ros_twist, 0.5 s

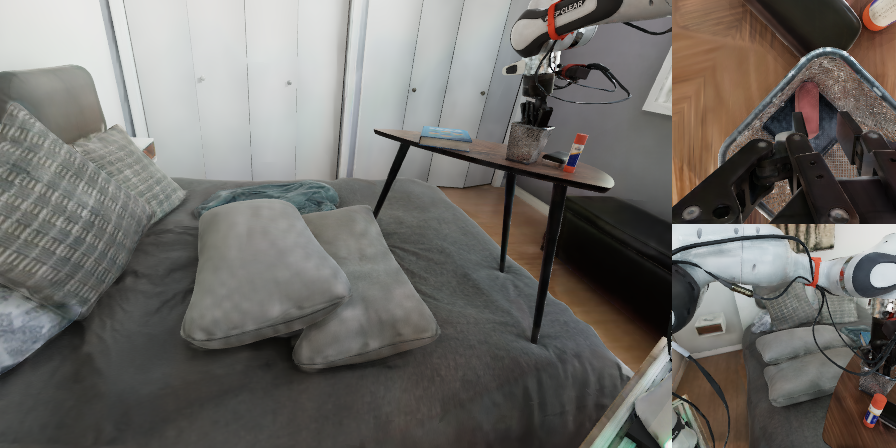R 554 -427 52, -13 -17 -98, -80 60 0, 29. Camera 66 637 239, 71 -54 -45, -58 -81 6

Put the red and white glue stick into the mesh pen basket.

twist: {linear: {x: 0.000, y: -0.001, z: 0.000}, angular: {x: 0.00, y: 0.00, z: 0.00}}
gripper: {position: 0.030}
